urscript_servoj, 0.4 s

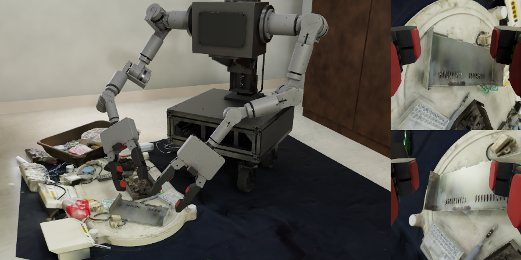R joints 126 -75 46 37 -88 39 -30, 650 -178 158, 40 60 -70, 24 -80 -55, 106. L joints -102 -99 144 -60 8 35 -94, 650 5 125, 49 -44 -75, 33 -71 63, 106. Torso joints 125. Base. Camera 1814 824 953, -81 -47 -34, -50 86 0
servoj([2.2037, -1.3057, 0.7994, 0.6430, -1.5343, 0.6792, -0.5239]) # right
rq_move(0) # right
servoj([-1.7846, -1.7343, 2.5095, -1.0450, 0.1480, 0.6091, -1.6407]) # left
rq_move(0) # left
set_torso([0.125])
set_base([0.000, 0.000, 0.0000])

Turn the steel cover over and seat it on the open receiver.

servoj([2.2198, -1.3272, 0.8288, 0.5748, -1.5079, 0.6678, -0.6062]) # right
servoj([-1.7901, -1.7577, 2.4983, -1.0152, 0.1713, 0.6023, -1.6579]) # left
set_base([0.000, 0.000, -0.0003])
